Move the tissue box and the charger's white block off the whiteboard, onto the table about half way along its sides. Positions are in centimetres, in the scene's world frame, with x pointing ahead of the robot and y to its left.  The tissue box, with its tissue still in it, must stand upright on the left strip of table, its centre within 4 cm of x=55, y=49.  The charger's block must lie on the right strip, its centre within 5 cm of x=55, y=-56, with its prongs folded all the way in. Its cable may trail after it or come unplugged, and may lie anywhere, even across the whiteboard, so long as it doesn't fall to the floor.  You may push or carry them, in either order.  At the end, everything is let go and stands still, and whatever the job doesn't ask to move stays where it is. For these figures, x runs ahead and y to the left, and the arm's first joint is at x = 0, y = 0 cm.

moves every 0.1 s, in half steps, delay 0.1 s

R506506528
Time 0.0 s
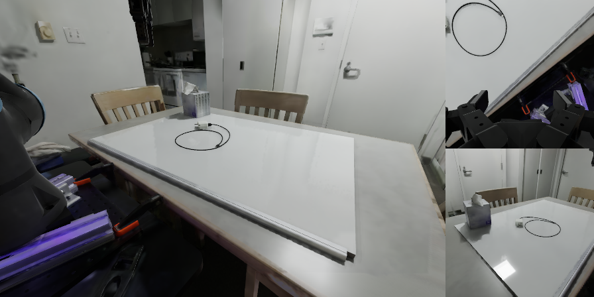C526 R455492375499600499521499402085

R510514557500502500500
R519526604500506500500
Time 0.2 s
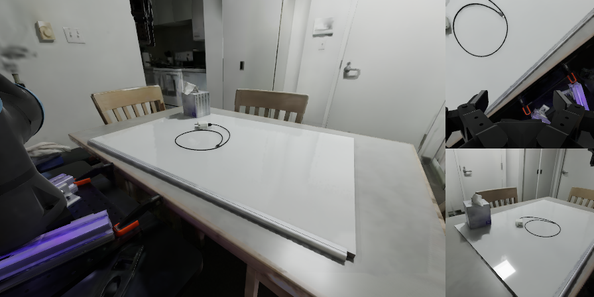C526 R456493378499600499521500402085

R521532629500508500500
R525536649500508500500
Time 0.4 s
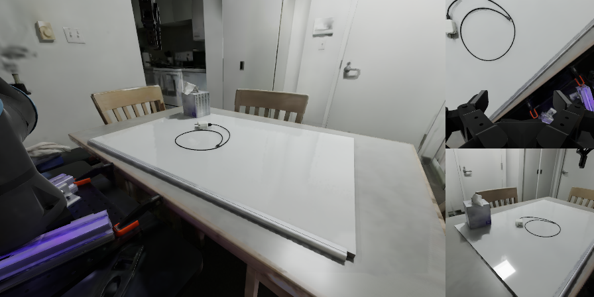C526 R458495388499600500519500402085

R524538648500508500500
R524538648500508500500
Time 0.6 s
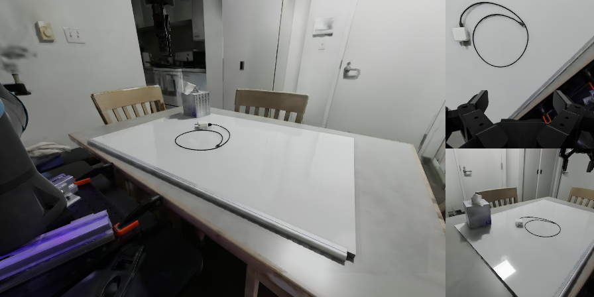C526 R460498402500600500516500401085

R523540650500508502500
R525538651500506502500
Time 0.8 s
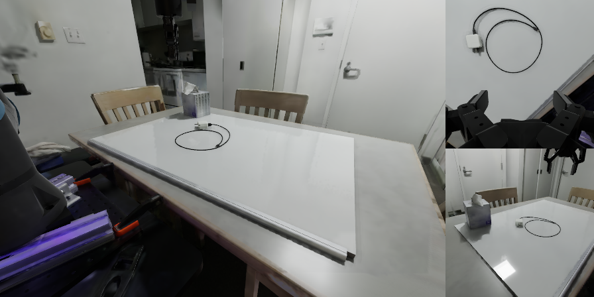C526 R463501415500600500514500401085

R525540651500508500500
R525538649500508500500
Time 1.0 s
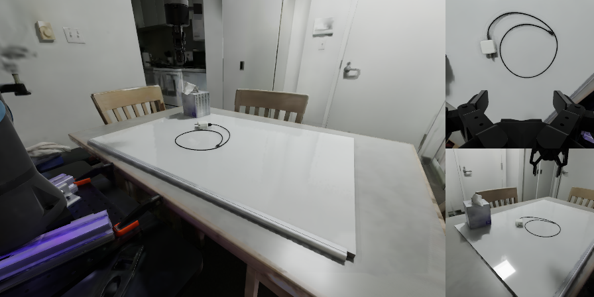C526 R465504429499600500512500401085

R524540648500508500500
R524540648498506502500
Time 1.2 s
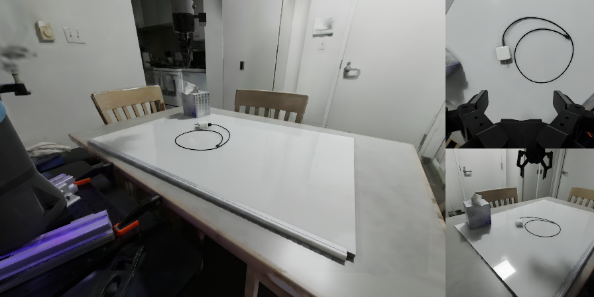C526 R468507443500600500509500400085

R523542650498508500500
R525542651498508500500
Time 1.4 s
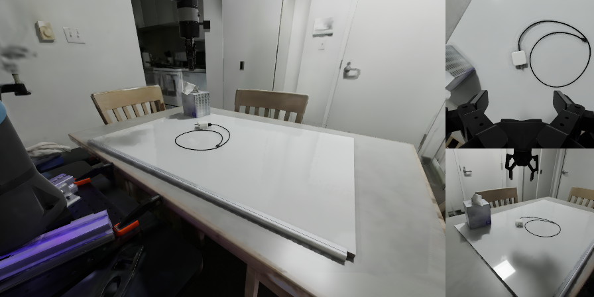C526 R470511457500600500507500400085

R524542648500508500500
R524546646500506502500
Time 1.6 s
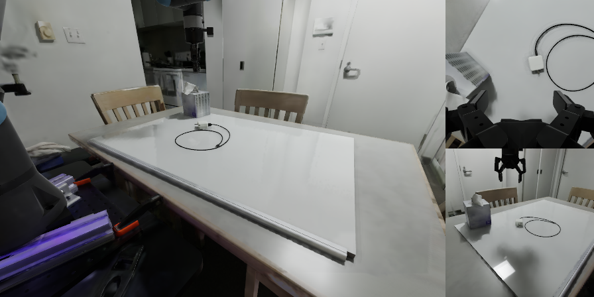C526 R473514471500600500504500400085

R522550644500508502500
R521560640
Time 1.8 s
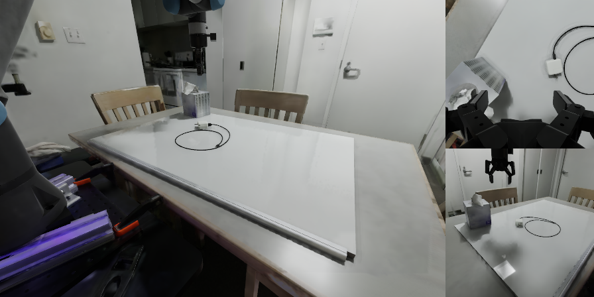C526 R476517485500600501502501400085

R520568637
R515566610
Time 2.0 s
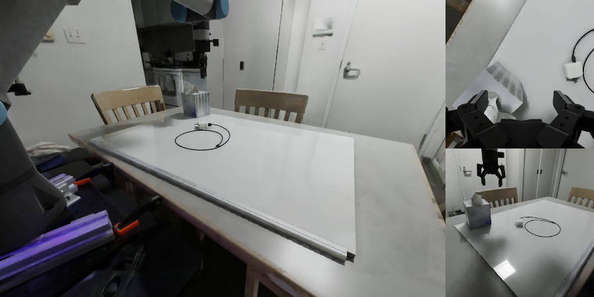C526 R478522498500600501500501400085

R511558584
R504536540
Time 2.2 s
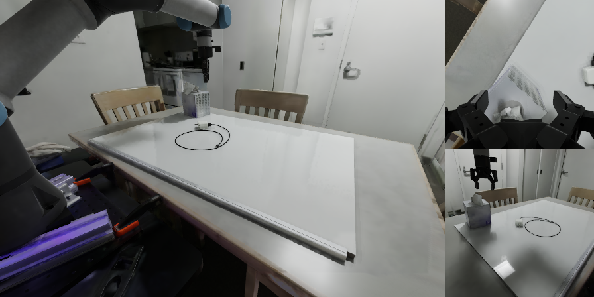C526 R480527508500600501500501400085

R499520516
R496508499
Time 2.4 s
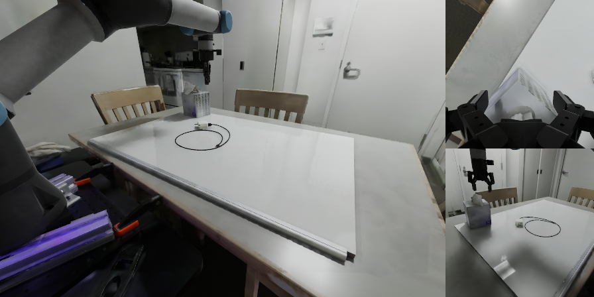C526 R480530512500600501500501400085

R496504499
R496504499
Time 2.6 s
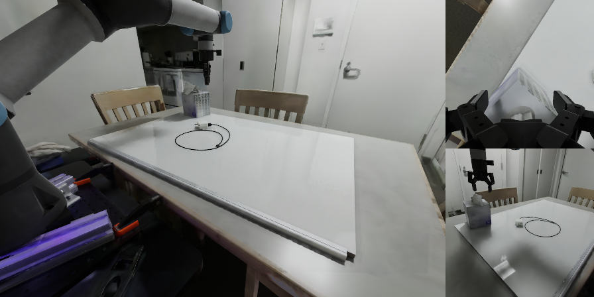C526 R480530512500600500500500400085

R496504499
hold
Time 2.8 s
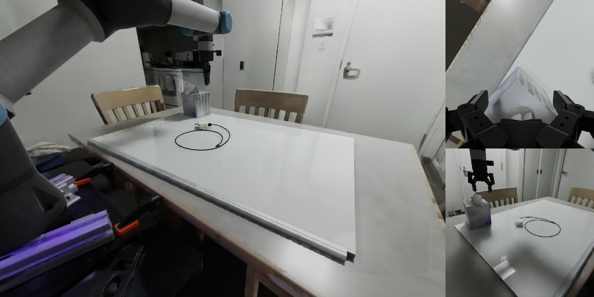C526 R480531511500600500500500400085

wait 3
R510524502500498500500
R518546502500494500500
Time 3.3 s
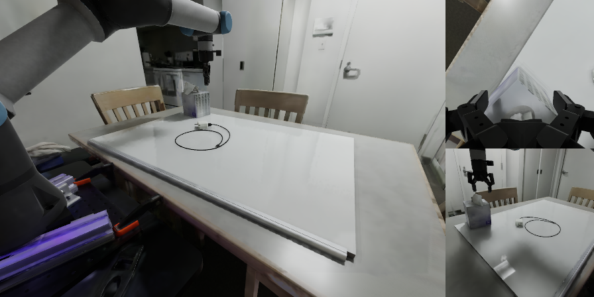C526 R480531512500600500500500400085

R510572502
R494580499
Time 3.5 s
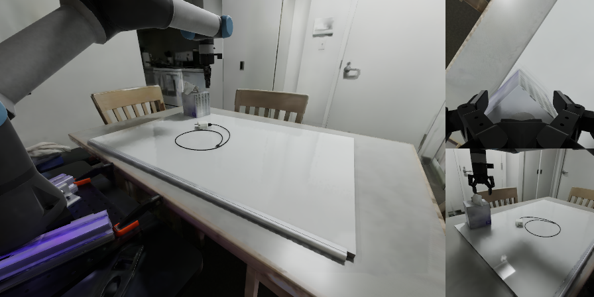C526 R481535512500600500502500400085

R478566497
R470542498
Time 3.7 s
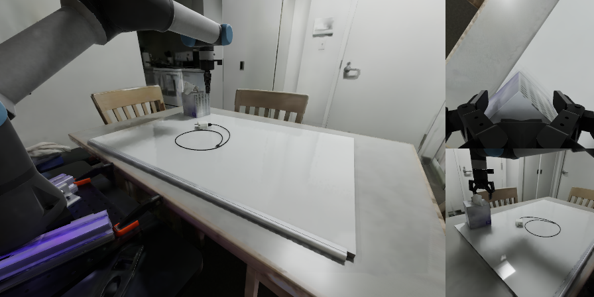C526 R480543512500600500502500400085

R458516495
R450504493
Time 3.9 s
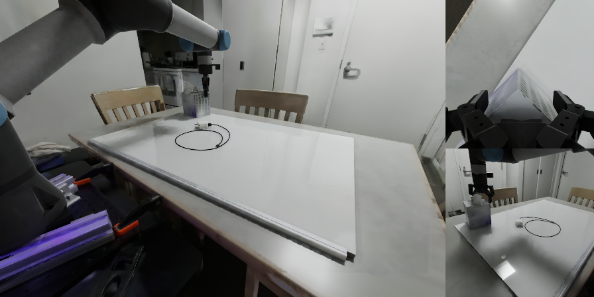C526 R477546512499600500502500400085

R431496487500496498500
R419494485500492498500
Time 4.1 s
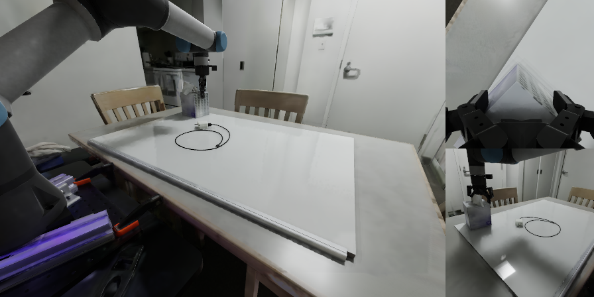C526 R472547511499600500503500400085

R412492481500492498500
R414492482502492500500
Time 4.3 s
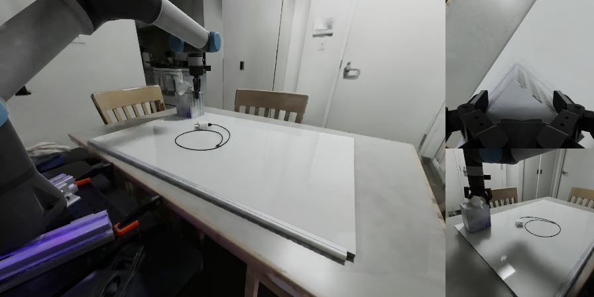C526 R464547509500600499505499400085

R412492481502492500500
R412492481500492500500
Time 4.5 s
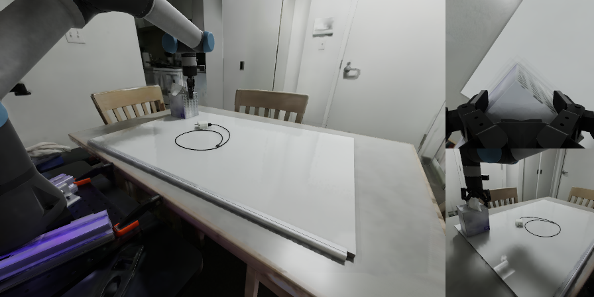C526 R456547508500600500508500400085

R412492481500492498500
R414492482500492498500
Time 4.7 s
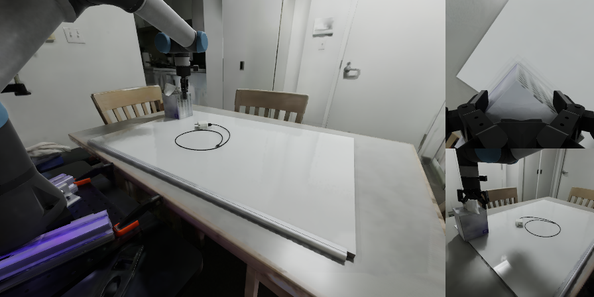C526 R446547505500600499511499401085

R412492481502492500500
R412494481502494500500
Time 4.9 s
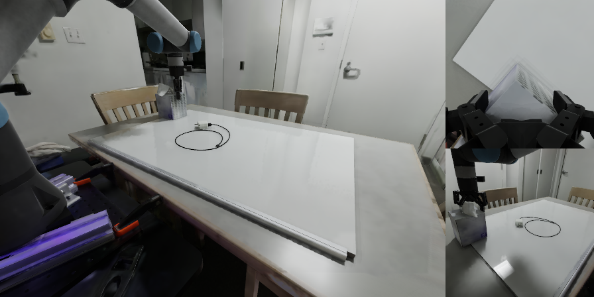C526 R440547504500600499513499401085

R412494481502494500500
R412494481500492498500
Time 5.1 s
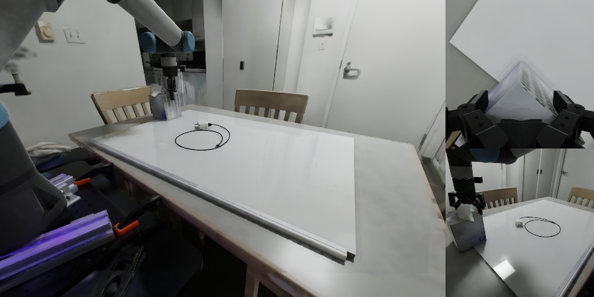C526 R432548502499600500515500401085

R412494481500492498500
R412494481500492498500
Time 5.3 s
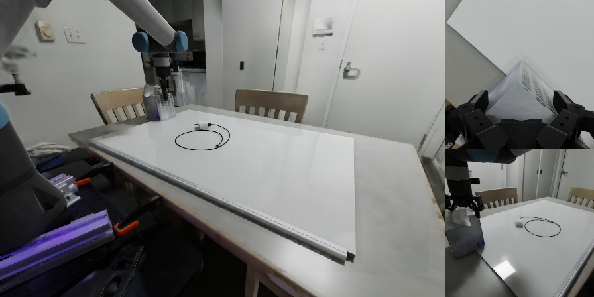C526 R424548501500600499517499402085

R422494483
R428492485
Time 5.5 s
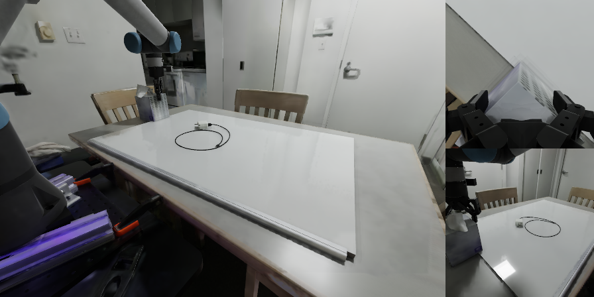C526 R415548499500600499520499402085

R436494484
R438494485
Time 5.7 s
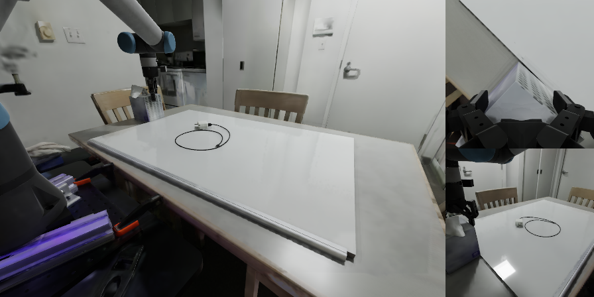C526 R409548498500600499520499402085

R463494492
R486492497
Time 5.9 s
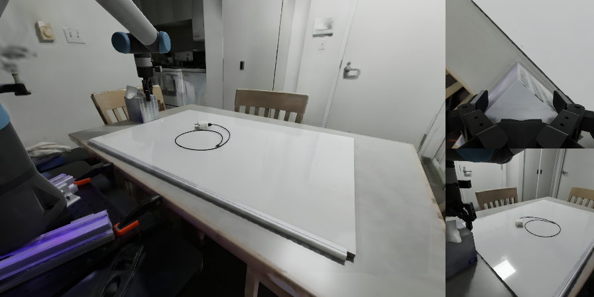C526 R404548496500600499520499402085

R502492500
R502494500
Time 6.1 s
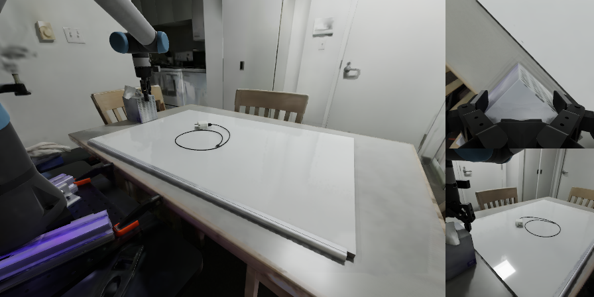C526 R403548496500600499520499402085

R502494500
R502494500
R502496500
hold
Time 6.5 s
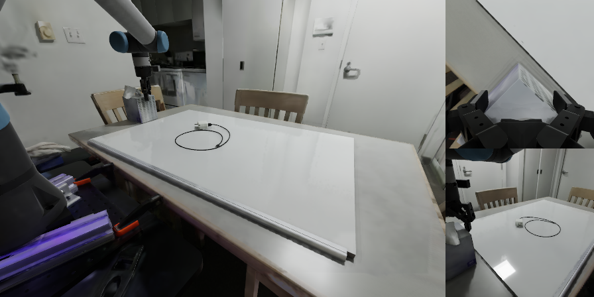C526 R403547496500600500520500402085

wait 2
R522482503
R541464507
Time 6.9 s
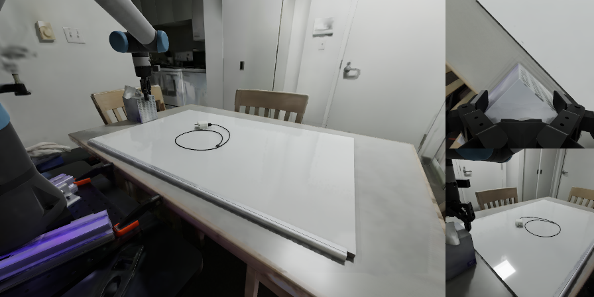C526 R403547496500600500520500402085

R576454498500490500500
R595458486500480500500
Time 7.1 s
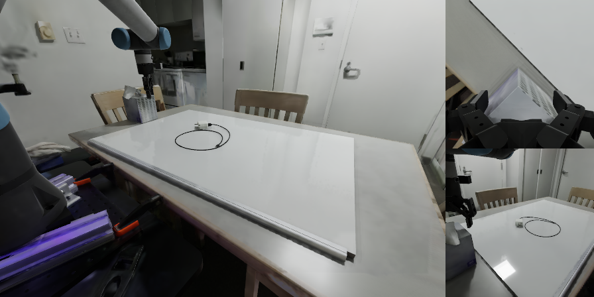C526 R407543497500600500521500402085

R612486452500456500500
R615512431500438500500
